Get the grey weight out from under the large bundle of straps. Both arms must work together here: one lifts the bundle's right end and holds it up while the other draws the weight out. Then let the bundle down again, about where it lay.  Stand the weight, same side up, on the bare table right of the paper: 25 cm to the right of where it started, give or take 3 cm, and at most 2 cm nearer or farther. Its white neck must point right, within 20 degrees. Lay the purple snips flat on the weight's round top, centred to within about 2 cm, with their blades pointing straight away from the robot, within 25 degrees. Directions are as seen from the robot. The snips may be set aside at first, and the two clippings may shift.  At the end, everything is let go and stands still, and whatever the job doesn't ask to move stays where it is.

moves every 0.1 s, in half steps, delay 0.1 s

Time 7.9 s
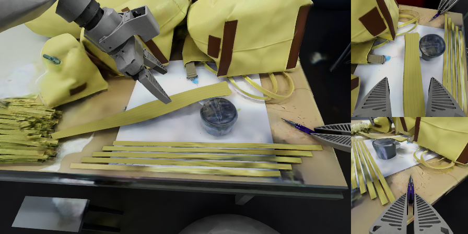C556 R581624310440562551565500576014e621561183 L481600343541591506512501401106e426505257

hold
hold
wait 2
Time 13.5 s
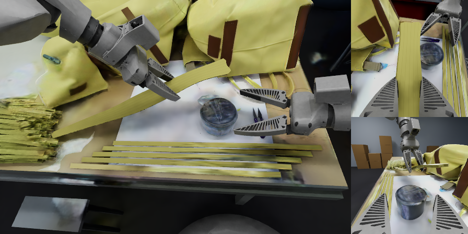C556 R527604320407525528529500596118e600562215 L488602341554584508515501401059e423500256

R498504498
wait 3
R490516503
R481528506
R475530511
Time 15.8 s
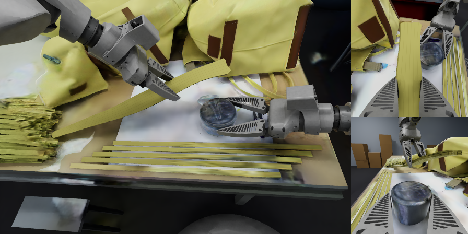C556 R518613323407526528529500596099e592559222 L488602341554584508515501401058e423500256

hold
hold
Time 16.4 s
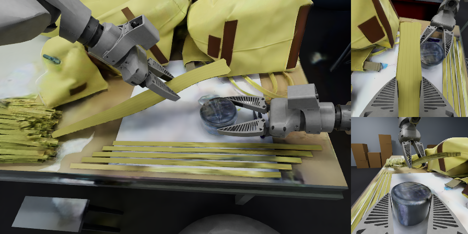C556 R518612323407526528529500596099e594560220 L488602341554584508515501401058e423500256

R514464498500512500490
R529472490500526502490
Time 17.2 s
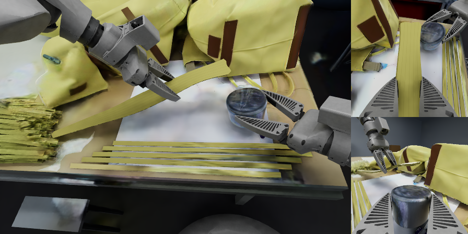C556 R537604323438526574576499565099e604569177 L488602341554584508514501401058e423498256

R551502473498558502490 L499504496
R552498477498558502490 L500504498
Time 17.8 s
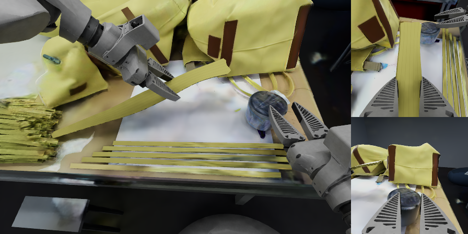C556 R558603320497525597600499504044e580569154 L488602341554584508515501401058e423498256

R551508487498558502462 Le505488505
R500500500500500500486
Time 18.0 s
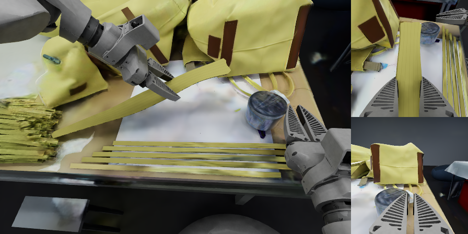C556 R565604319518525595598499482007e571568154 L488603340554584508515500401058e423498256

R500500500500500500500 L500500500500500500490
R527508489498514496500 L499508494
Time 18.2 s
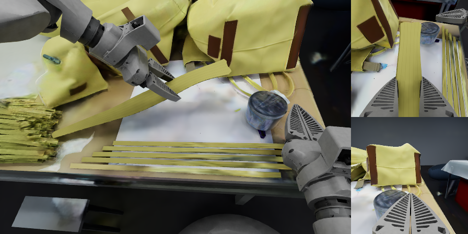C556 R565603320519524595598500481000e568568155 L488602341554584508514501401058e424497257

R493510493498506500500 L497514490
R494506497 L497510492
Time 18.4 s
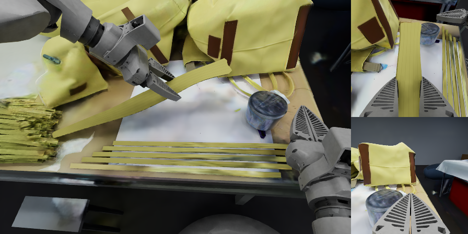C556 R567603319523525594597500476000e566567155 L488602341554584508515500401058e424497257

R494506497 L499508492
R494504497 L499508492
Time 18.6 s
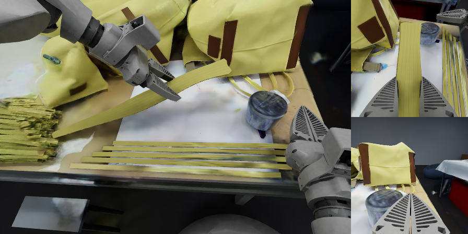C556 R567604319523525594597499476000e566567155 L488603341554584508515500401058e424497257

R494504497
R496504497
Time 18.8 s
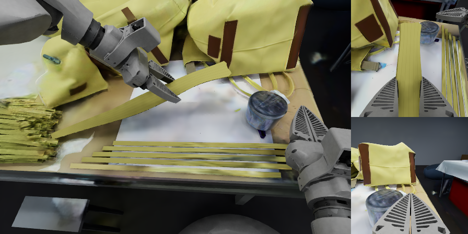C556 R567604319523524594597499476000e566567155 L488603340554584508514500401058e424497257

R498504498
R498502498
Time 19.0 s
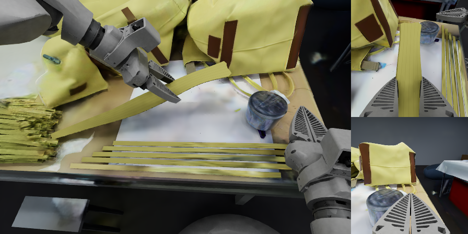C556 R567604319523524594597499476000e566567155 L488603340554584508514500401058e424497257

hold
hold
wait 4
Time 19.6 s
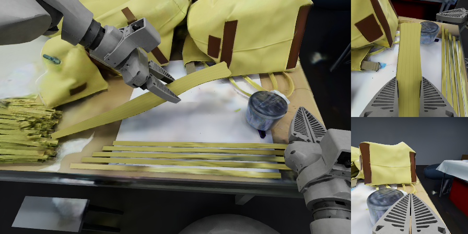C556 R567604318523525594597499477000e566567155 L488603340554584508514500401058e424497257

hold
hold
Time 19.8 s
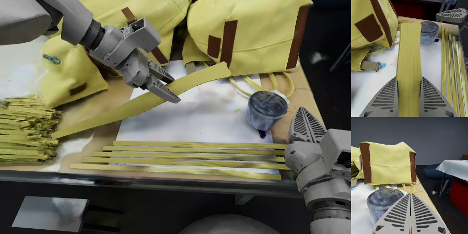C556 R567604318523525594597499477000e566567155 L488603340554584508514500401058e424497257

hold
hold
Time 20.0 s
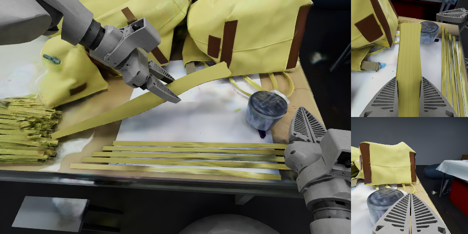C556 R567604318523525594597499477000e566567155 L488603340554584508514500401058e424497257

R493498495500496502524
R485494490500490502524
R480494486498484502540
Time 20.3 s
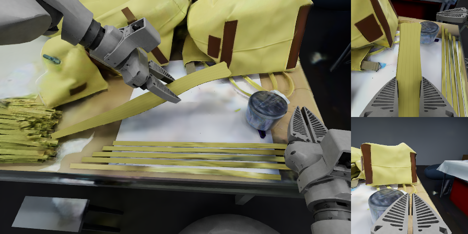C556 R565603318521524595598499479013e567567154 L488603340554584508514500401058e424497257

R480496484499482504533
R476498489501480504540
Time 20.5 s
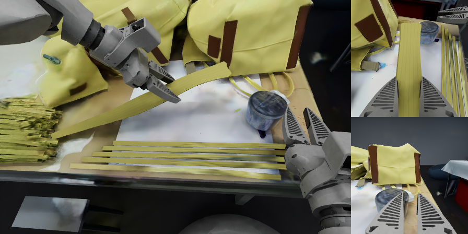C556 R563602316515525596599500485040e570567151 L488603340554584508514500401058e424497257

R471502494501478504534
R470502504501476504540
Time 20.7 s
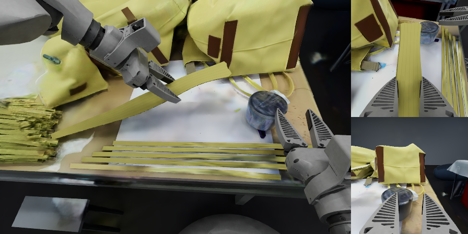C556 R559602315507525597600502492068e573567150 L488603340554584508514500401058e424497257

R467502508501474504531
R473500511502478504530
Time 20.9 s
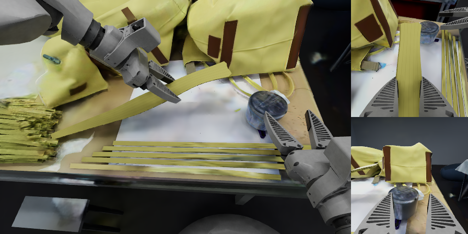C556 R556603315498525597600503501095e577567149 L488603340554584508514500401058e424497257

R479498513502482504519
R491496509502490502509
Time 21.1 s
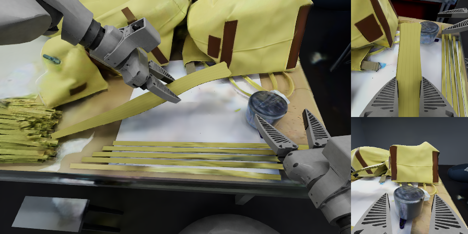C556 R552604316490525596599505509114e580568150 L488603340554584508514500401058e424497257

R503494508
R505494505
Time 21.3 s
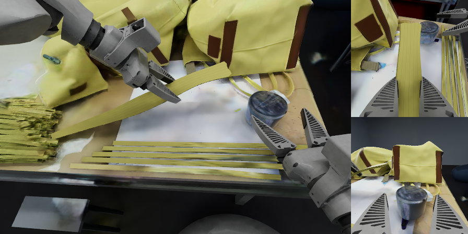C556 R551604316487525596599505512118e581568151 L488603340554584508514500401058e424497257

R505494505
R505494505
R505494505
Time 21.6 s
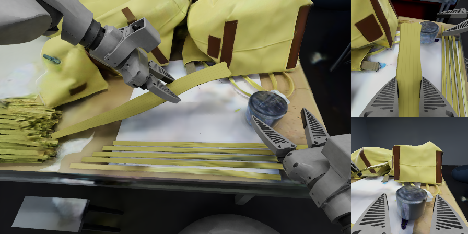C556 R552604316487525596599504512118e581568151 L488603340554584508514500401058e424497257

R502496504
hold
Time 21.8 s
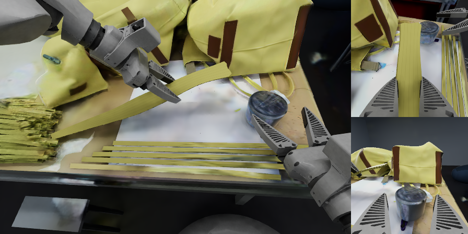C556 R552603317487525596599505512118e581568151 L488603340554584508514500401058e424497257

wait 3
R500518512496500502500
R499536524492500503500
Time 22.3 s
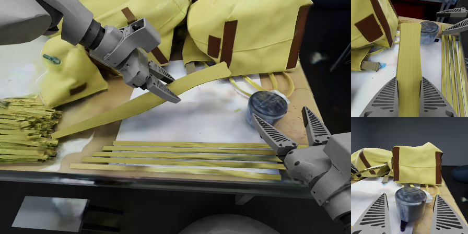C556 R552604317487525596599505512118e581568152 L488603340554584508514500401058e424497257

R498540531492500503500
R496536533494500503500
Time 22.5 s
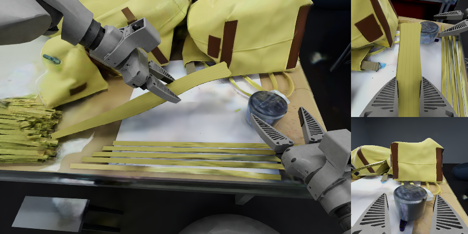C556 R552607320487527595599507512118e581569155 L488603340554584508514500401058e424497257

R496524529
R497510523
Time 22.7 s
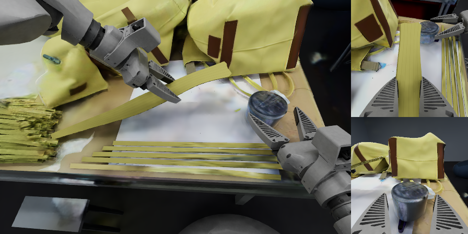C556 R552611323487529595599507512118e580570158 L488603340554584508514500401058e424497257

R496502513
R495498505
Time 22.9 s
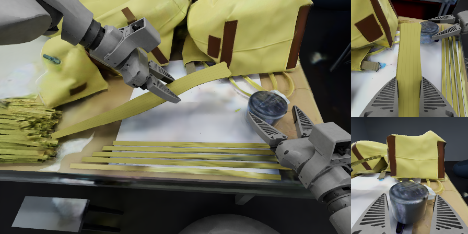C556 R552612325487529595599507512118e579571160 L488603340554584508514500401058e424497257

R494498501500500502460
R494500499498500502460
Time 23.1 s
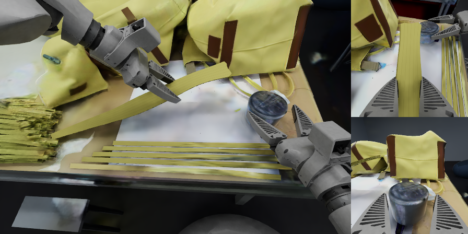C556 R552612325487529595599508512109e579571161 L488603340554584508514500401058e424497257

R500500500498500500460
R498500500500500500460
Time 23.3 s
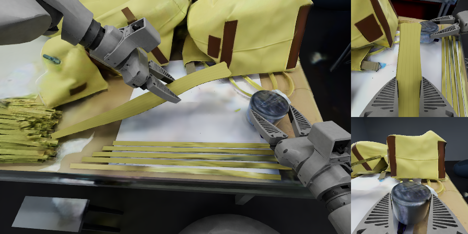C556 R552612325487529595599508512098e579571161 L488603340554584508514500401058e424497257

R498500500500500500460
R498500500500500500460
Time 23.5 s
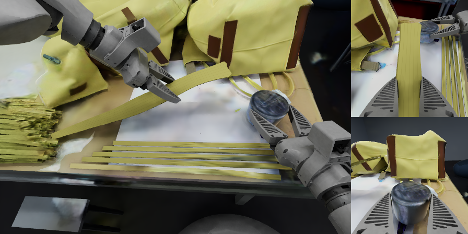C556 R552612325487529595599508512098e579571161 L488603340554584508514500401058e424497257

hold
hold
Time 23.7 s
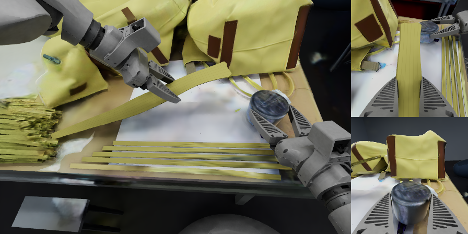C556 R552612325487529595599508511098e579571161 L488603340554584508514500401058e424497257

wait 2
R498488498
R500476498
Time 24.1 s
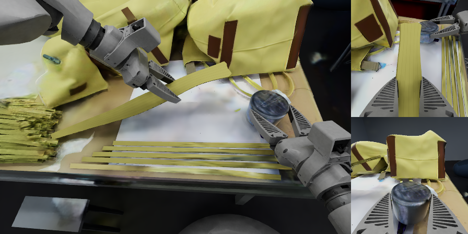C556 R551612325487529595599508511098e579571161 L488603340554584508514500401058e424497257

R510466497502508500490
R522456495504518498490
